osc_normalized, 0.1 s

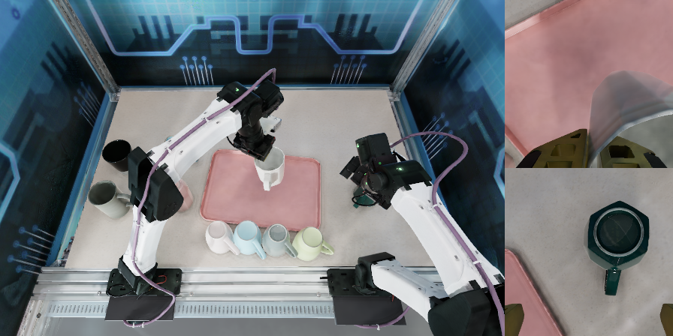R 236 -309 156, 42 -23 -88, -65 -75 -11, 93. L 312 -12 178, 6 -18 -98, -53 -84 12, 6. Camera -115 0 850, 50 1 -87, 0 -100 -1

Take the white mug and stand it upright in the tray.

[0.006, -0.017, -0.006, -0.014, 0.009, -0.003, -1.00, 0.000, -0.001, -0.014, 0.000, 0.000, 0.000, 1.00]
